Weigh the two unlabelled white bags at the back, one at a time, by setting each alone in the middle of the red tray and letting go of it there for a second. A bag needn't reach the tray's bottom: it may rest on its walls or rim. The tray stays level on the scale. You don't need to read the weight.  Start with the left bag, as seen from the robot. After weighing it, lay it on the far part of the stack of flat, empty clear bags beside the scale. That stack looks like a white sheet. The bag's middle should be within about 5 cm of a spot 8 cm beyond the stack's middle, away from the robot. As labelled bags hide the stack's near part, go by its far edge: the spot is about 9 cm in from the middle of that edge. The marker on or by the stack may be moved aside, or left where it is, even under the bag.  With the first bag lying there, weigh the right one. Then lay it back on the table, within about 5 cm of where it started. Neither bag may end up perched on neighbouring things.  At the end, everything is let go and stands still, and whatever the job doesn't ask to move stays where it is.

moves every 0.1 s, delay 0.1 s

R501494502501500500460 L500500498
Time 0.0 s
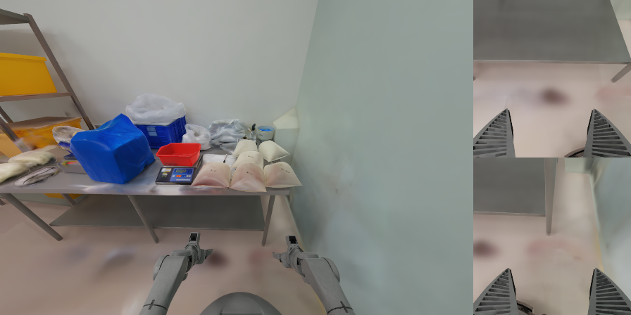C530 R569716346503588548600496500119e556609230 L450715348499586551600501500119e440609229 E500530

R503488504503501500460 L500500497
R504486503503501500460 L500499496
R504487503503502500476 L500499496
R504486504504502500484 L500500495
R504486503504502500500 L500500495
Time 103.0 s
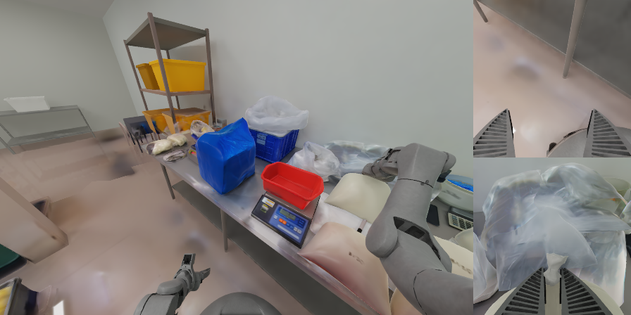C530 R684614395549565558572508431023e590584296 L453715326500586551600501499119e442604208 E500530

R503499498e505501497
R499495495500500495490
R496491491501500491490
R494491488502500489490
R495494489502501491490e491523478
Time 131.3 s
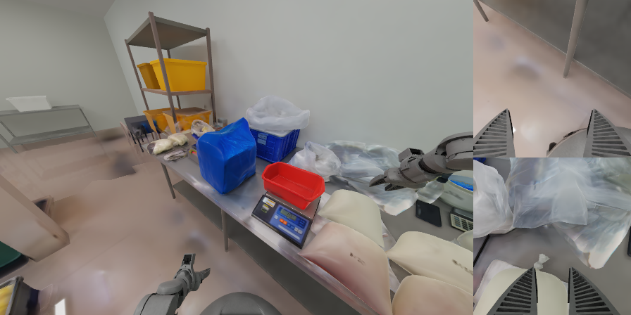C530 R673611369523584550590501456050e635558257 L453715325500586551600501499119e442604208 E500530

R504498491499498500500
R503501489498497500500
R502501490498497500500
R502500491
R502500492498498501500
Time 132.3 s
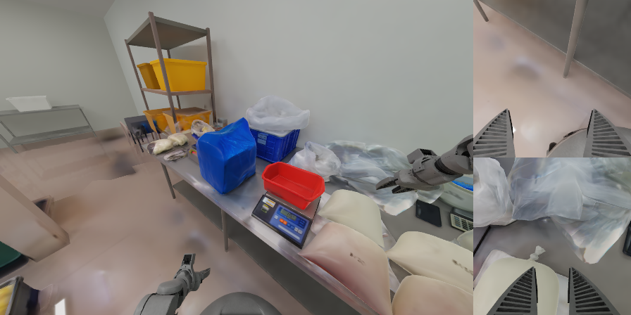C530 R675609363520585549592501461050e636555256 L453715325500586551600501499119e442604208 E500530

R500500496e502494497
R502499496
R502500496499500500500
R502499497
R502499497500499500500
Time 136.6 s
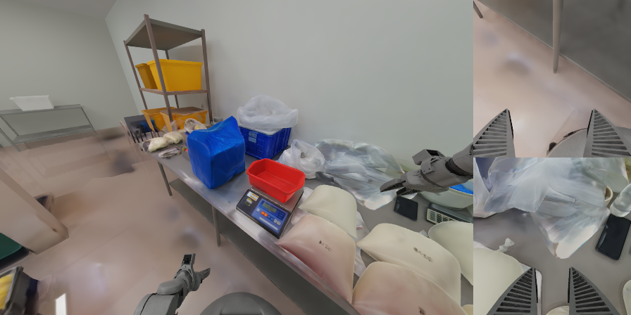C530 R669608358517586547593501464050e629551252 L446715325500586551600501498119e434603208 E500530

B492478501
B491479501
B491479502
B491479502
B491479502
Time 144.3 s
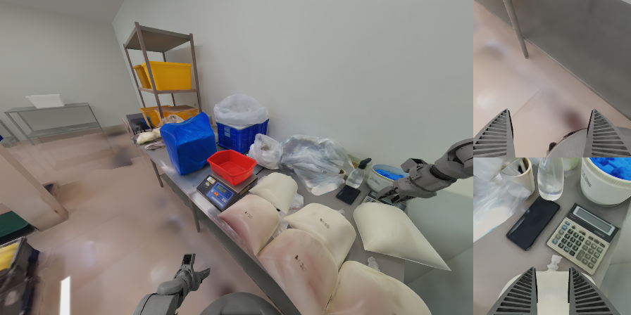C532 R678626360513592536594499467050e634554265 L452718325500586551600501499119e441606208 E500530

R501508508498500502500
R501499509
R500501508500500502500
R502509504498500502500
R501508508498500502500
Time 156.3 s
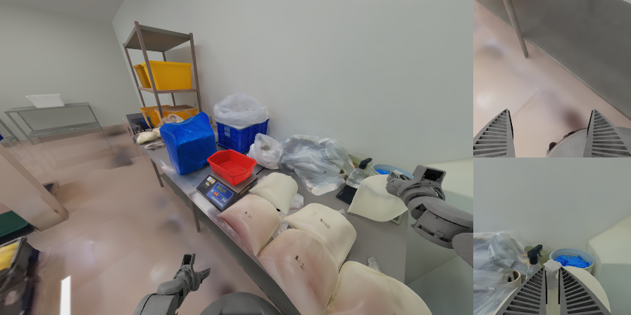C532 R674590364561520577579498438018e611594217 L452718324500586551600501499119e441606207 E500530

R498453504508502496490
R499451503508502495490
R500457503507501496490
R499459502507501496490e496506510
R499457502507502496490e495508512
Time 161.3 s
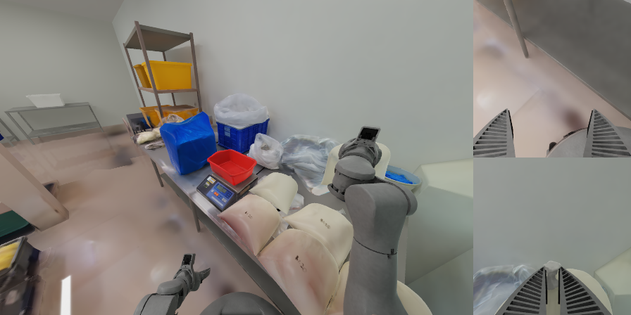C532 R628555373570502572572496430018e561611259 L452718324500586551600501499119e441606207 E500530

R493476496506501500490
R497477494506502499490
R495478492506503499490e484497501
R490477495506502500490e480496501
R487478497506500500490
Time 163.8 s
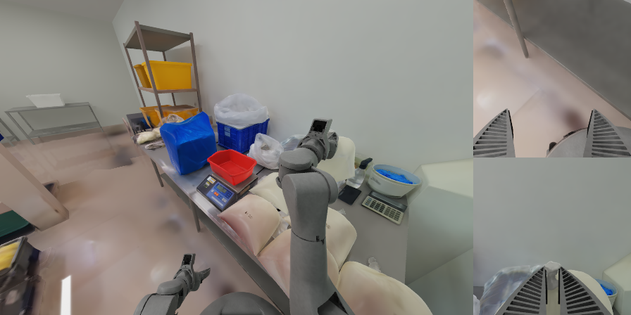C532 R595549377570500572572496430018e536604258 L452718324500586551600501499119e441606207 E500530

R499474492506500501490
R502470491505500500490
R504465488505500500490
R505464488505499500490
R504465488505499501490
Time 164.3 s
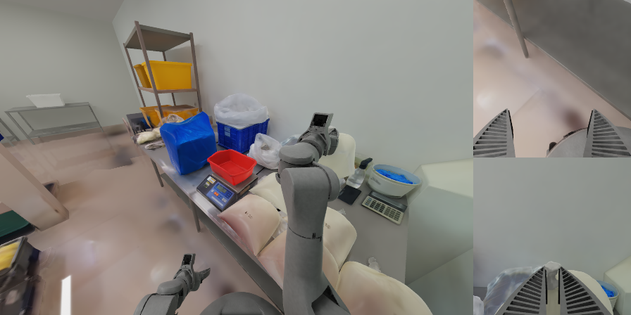C532 R595544375568502573573496432018e533602261 L452718324500586551600501499119e441606207 E500530

R502466490505499501490
R502466490506498500490
R502466490506498500490
R501470490504498501490e471481497
R499475491502498502490
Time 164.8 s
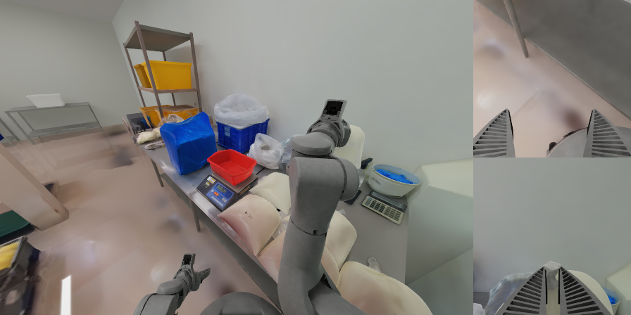C532 R597535371567501574574498433018e530598265 L452718324500586551600501499119e441606207 E500530

R495474495502496501490
R493473496503496500490
R494479497503498500490
R496484498503499500490
R496487499503499499490
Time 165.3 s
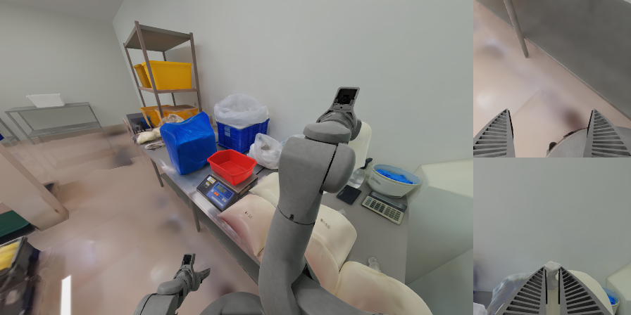C532 R596530369565503576576499435018e522592265 L452718324500586551600501499119e441606207 E500530

R497487498503499499490
R497487498503499499490
R497486498503499499490
R498486497503500499490
R498486497503500499490
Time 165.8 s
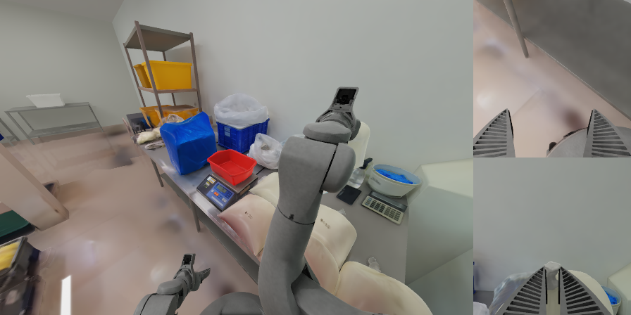C532 R596531370565503576576499435018e521592265 L452718324500586551600501499119e441606207 E500530

R498486497503499499490
R496486499503499499490
R497486498503499499490
R498487497503499499490
R497487498503499499490
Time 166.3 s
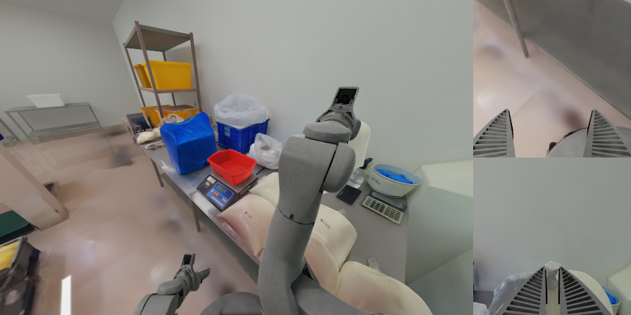C532 R596530370564503576576499436018e521592265 L452718324500586551600501499119e441606207 E500530

R498487497
R498487497
R497487498
R497487498
R498487497 B502505500
R498487497 B504509500
R498487497 B506514500
R498487497 B508518500
R497487498 B508520500
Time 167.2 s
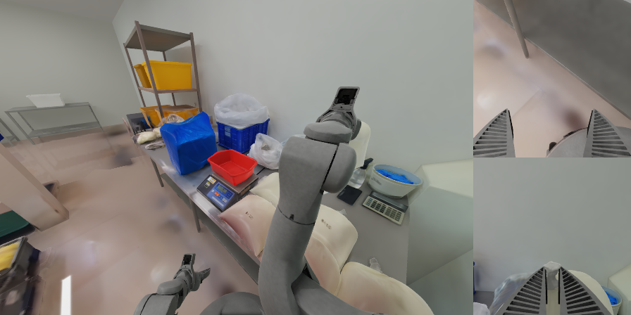C530 R592528371565503576576499435018e517590267 L447716325500586551600501499119e436604209 E500530

R497487498 B509521500
R497487498 B509521500
R498487498 B509521500
R497487498 B509521500
R497487498 B509521500
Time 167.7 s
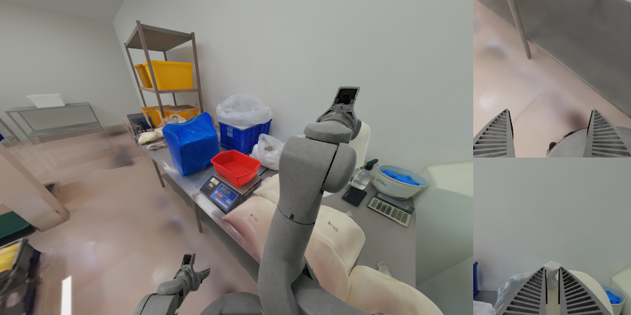C530 R596526370565503576576499435018e521588265 L452714324500586551600501499119e440602208 E500530

R497487498 B508521500
R497487498 B508522500
R497487498 B508522500
R497487498 B509522500
R497487498 B509522500
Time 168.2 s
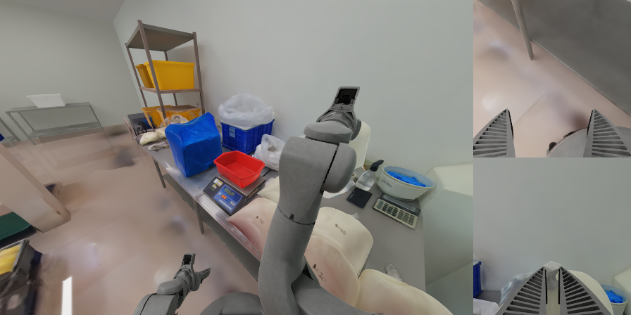C530 R592529370565503576576499435018e517591266 L448717325500586551600501499119e436605208 E500530

R497487498 B509521500
R497487498 B509521501
R497487498 B509521501
R497487498 B509521500
R497487498 B508522500
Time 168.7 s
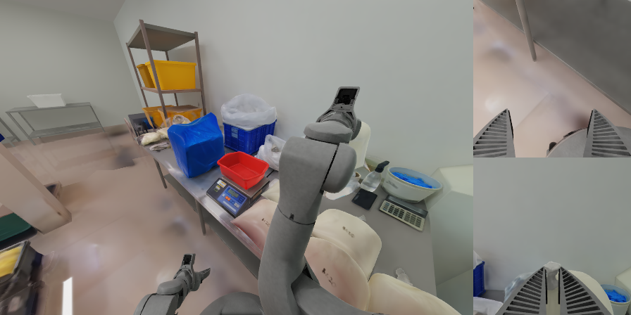C531 R595533374565503576576499435018e520594270 L451720329500586551600501499119e440608212 E500530

R497487498 B508522500
R497487498 B508522500
R497487498 B509522501
R497487498 B509521501
R497487498 B509521501
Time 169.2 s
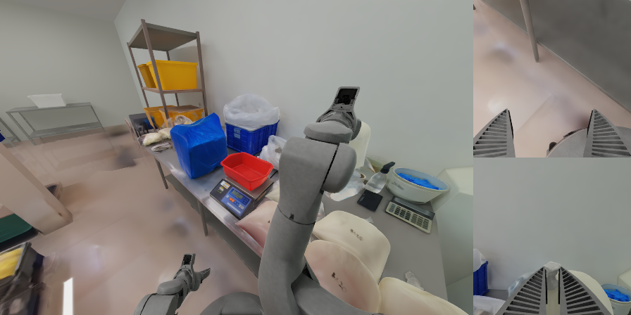C530 R596526368565503576576499435018e520588265 L451714324500586551600501498119e439602207 E500530

R497487498 B509521500
R497487498 B509521500
R497487498 B509521501
R497487498 B508522500
R497487498 B508522500
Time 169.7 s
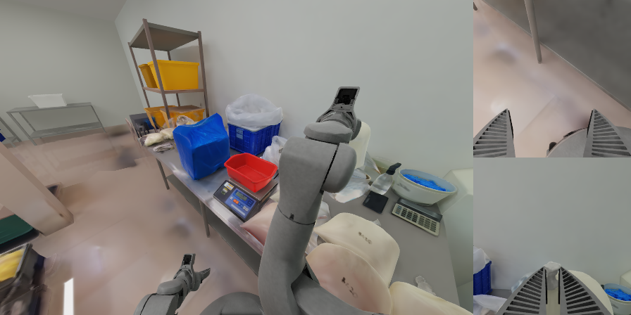C530 R591525371564503577577499436018e517586267 L447712325499586551600501500119e436601208 E500530

R497487498 B508522500
R497487498 B509522501
R497487498 B509521501
R497487498 B509521500
R497487498 B509521500
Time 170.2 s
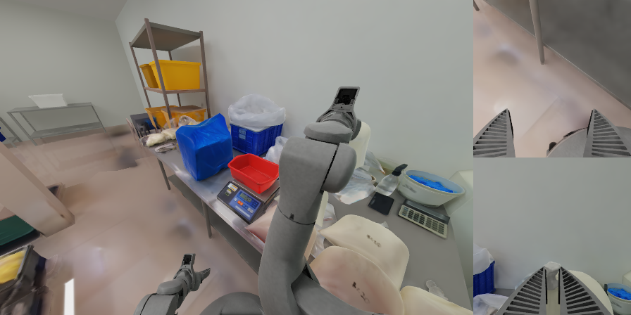C531 R593530370565503576576499435018e518591266 L449717325500586551600501499119e437605208 E500530

R497487498 B509521500
R497487498 B508521501
R497487498 B508522501
R497487498 B508522500
R497487498 B509522500
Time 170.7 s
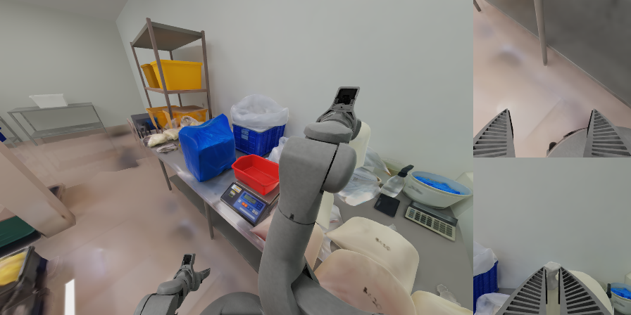C530 R594526372565503576576499435018e519587268 L450713327500586551600501499119e438601211 E500530

R497487498 B509522501
R497487498 B509521501
R497487498 B509521500
R497487498 B509521500
R497487498 B509521501
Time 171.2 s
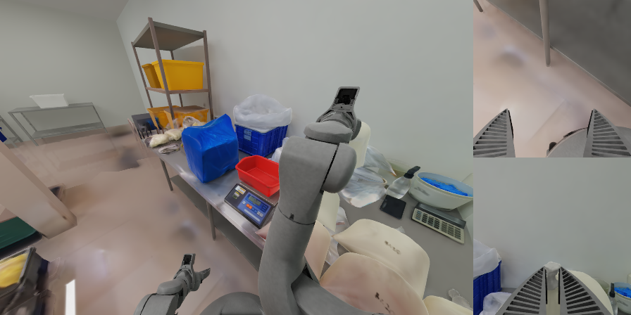C530 R592529374565503576576499435018e517591269 L448717328500586551600501499119e437605211 E500530

R497487498 B509522501
R497487498 B508522500
R497487498 B508522500
R497487498 B508522501
R497487498 B509521500
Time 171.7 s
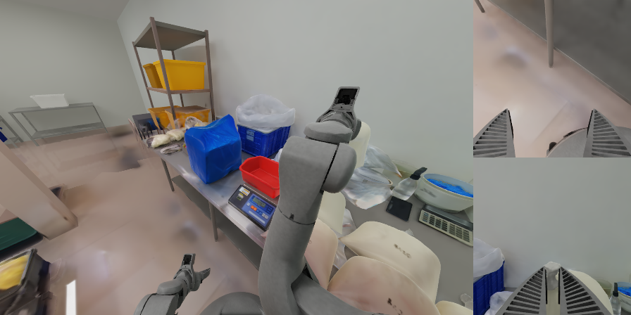C531 R591529370564503576576499436018e517591266 L447717325500586551600501499119e436605208 E500530

R497487498 B509521500
R497487498 B509521501
R497487498 B509521500
R497487498 B509521500
R497487498 B509522501
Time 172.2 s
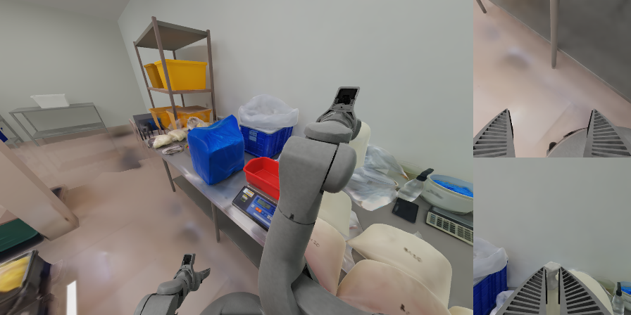C530 R590527371565503576576499435018e514589267 L446715327500586551600501498119e433603210 E500530

R497487498 B508522501
R497487498 B508522500
R497487498 B508522500
R497487498 B509521501
R497487498 B509521501
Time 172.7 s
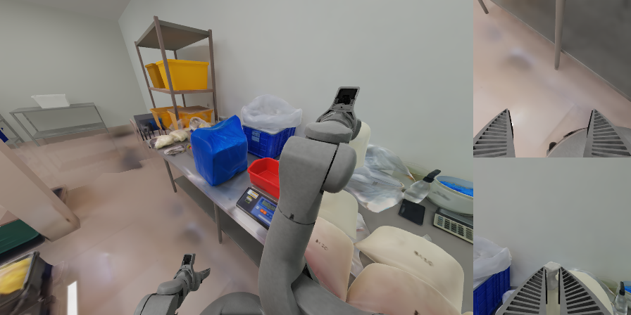C532 R595530371564503576576499436018e520591267 L450717326500586551600501499119e439605209 E500530

R497487498 B509521500
R497487498 B509521500
R497487498 B509521500
R497487498 B508522501
R497487498 B508522501
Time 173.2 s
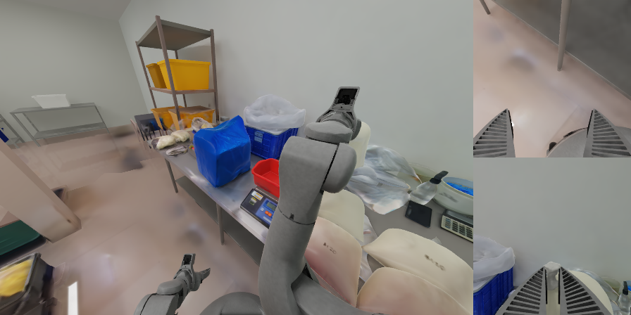C530 R595528372564503577577499436018e520589267 L450715326500586551600501499119e439603209 E500530

R497487498 B508522500
R497487498 B509522500
R497487498 B509521501
R497487498 B509521501
R497487498 B509521500
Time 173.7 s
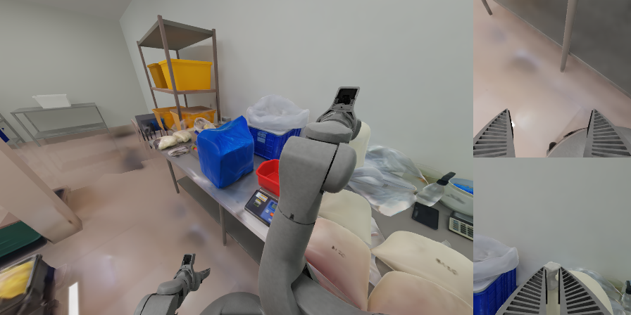C530 R593530370565503576576499435018e518592266 L448718324500586551600501499119e437606208 E500530

R497487498 B509521500
R497487498 B509522501
R497487498 B509522500
R497487498 B508522500
R497487498 B508522501
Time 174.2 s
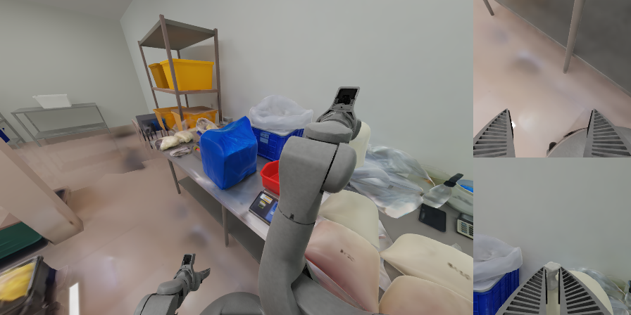C530 R596526374564503577577499436018e522587270 L452714328499586551600501500119e442602211 E500530

R497487498 B508521501
R497487498 B509521500
R497487498 B509521500
R497487498 B509521501
R497487498 B509521500
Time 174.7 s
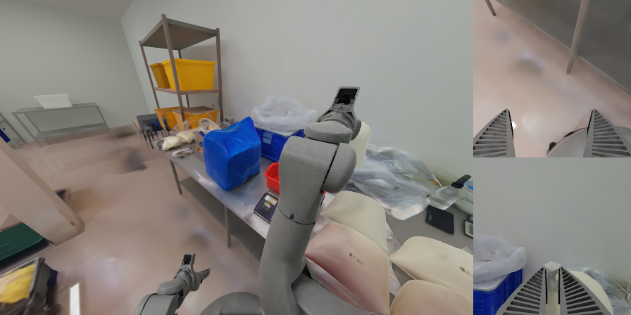C531 R593524374564503577577499436018e519585269 L449711327499586551600501500119e439600211 E500530

R497487498 B509522500
R497487498 B508522500
R497487498 B508522501
R497487498 B508522501
R497487498 B509521500
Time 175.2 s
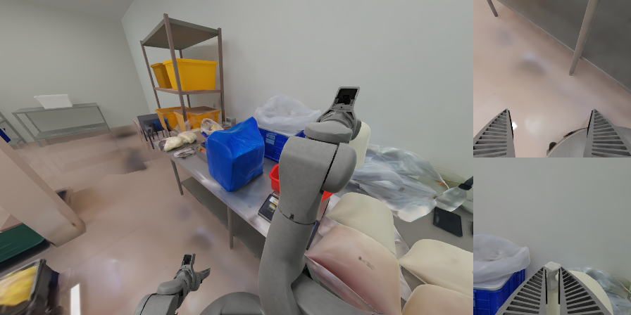C530 R592527371565503576576499435018e517589267 L448715326500586551600501499119e436603210 E500530

R497487498 B509521500
R497487498 B509521501
R497487498 B509521501
R497487498 B509522500
R497487498 B509522500
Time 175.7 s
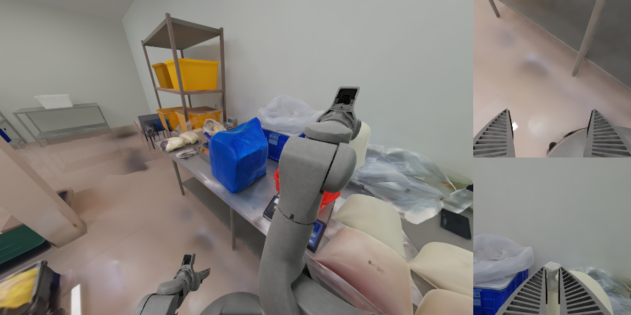C530 R592529371565503576576499435018e517591267 L448717325500586551600501499119e437605209 E500530

R497487498 B509522501
R497487498 B508522501
R497487498 B508521500
R497487498 B508521500
R497487498 B509521501
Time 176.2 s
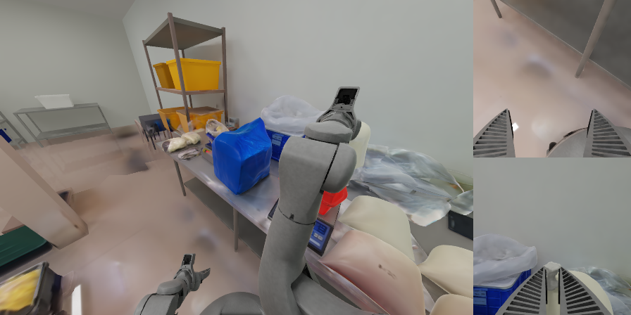C530 R593528370564503576576499436018e519589266 L449715324500586551600501499119e438603207 E500530

R497487498 B509521501
R497487498 B507517500
R497487498 B505512500
R497487498 B503508500
R497487498 B501505500
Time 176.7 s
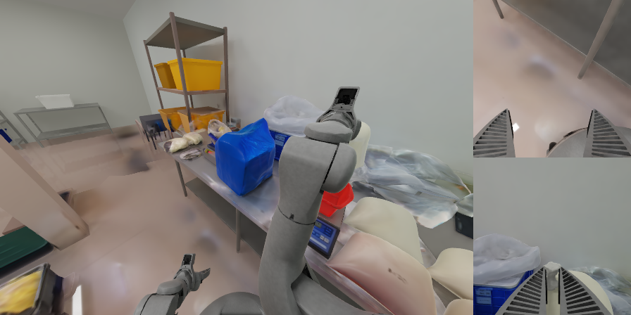C531 R595532368565503576576499435018e520593264 L451719323500586551600501499119e439607206 E500530

R497487498
R497487498
R497487498
R497489503503503498490
R497492509503506498490
R497490512504507497490
R498480510506508496490
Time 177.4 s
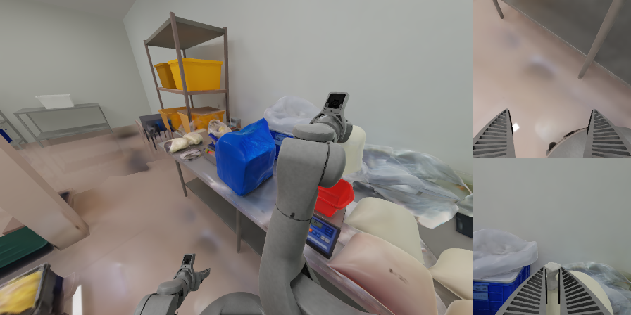C530 R596532376569506572572497431018e522588268 L452714327500586551600501499119e441602210 E500530

R500475504507505497490
R500478505507505498490
R500478507508507498490
R499479510508508497490
R499480510508508497490
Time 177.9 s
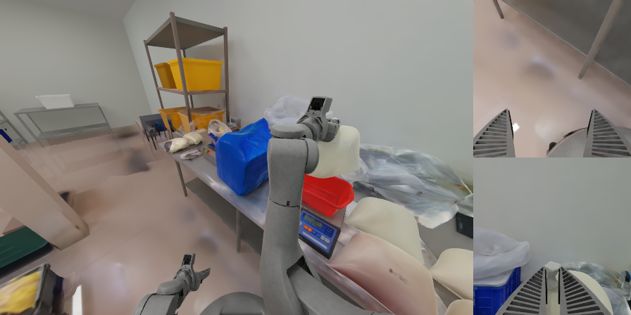C530 R596533382577503563563496423018e522587271 L452714327500586551600501499119e441602210 E500530

R500480504507506498490
R500481503506506499490
R501482505507508499490
R500483508507509498490
R499483508507508498490
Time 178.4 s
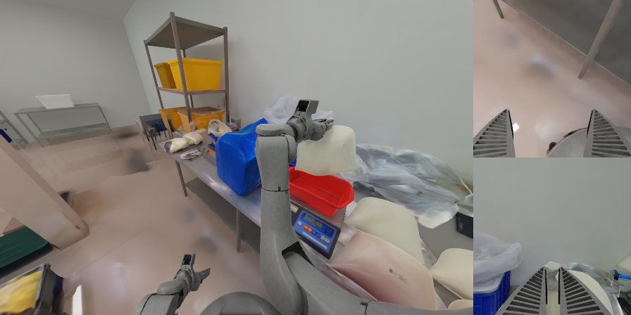C530 R596535387584501554554496416018e523585276 L452714327500586551600501499119e441602210 E500530

R500482503506505498490
R501486497506504499490
R502491493506503500490
R502497492505503500490
R502499492504503500490
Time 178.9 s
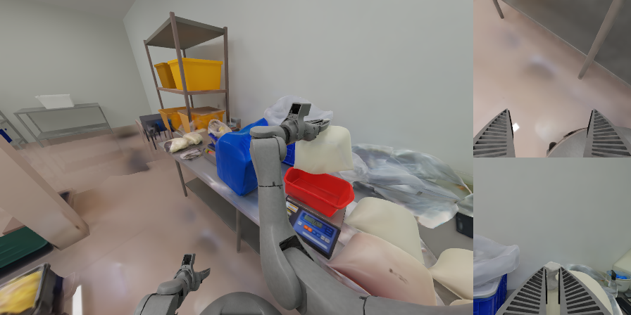C530 R595538390586499552552496414018e523585277 L452714327500586551600501499119e441602210 E500530

R502499493505503500490
R502498493505503500490
R501498493505503500490
R501493493505503500490
R502494493504503500490
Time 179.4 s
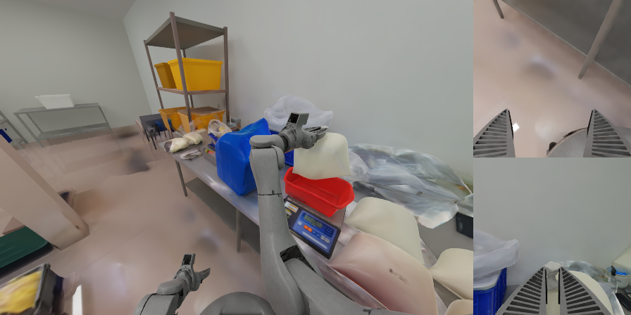C530 R595546390586499552552496414018e523587273 L452714327500586551600501499119e441602210 E500530

R502495493505503500490
R502498493505503500490
R501498494505503500490
R502497493504503500490
R502497493505503500490
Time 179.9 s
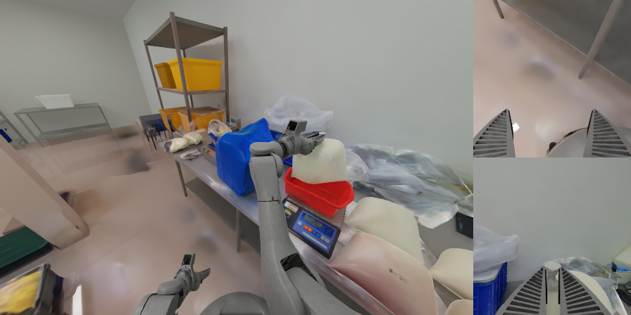C530 R596553390586500552552496415018e524588270 L452714327500586551600501499119e441602210 E500530

R502497493505503499490
R501492494505503499490
R501492494505503499490
R502492493505503500490
R502496493505503500490
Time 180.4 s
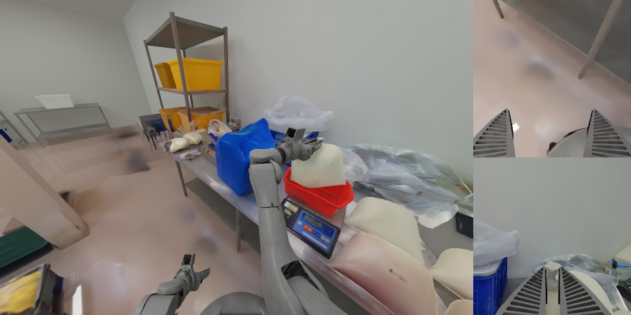C530 R596559390585501552552496415018e524590267 L452714327500586551600501499119e441602210 E500530

R502496494505503499490
R502496494505503499490
R502496494505503499490
R502495494505503499490
R501491494505503499490
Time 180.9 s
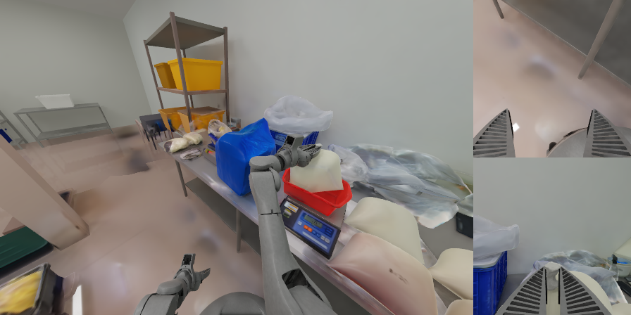C530 R596566390586501552552497414018e524591264 L452714327500586551600501499119e441602210 E500530

R505491492504503499490
R509494491503503499490
R512497489502503500490
R510497490
R510499490
